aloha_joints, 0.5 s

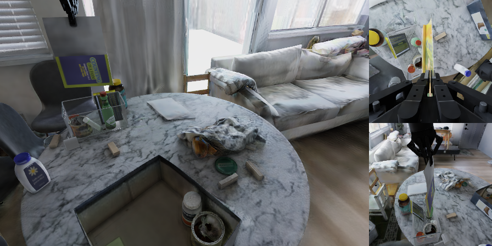R joints -165 -63 40 -54 -97 63, 548 259 460, -18 -17 -97, -70 -67 25, 3. Camera 136 -506 562, 68 47 -57, 57 -82 1
[-2.873, -1.097, 0.699, -0.945, -1.692, 1.095, 0.03]

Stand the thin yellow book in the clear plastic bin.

[-2.815, -0.966, 0.519, -0.889, -1.702, 1.080, 0.00]
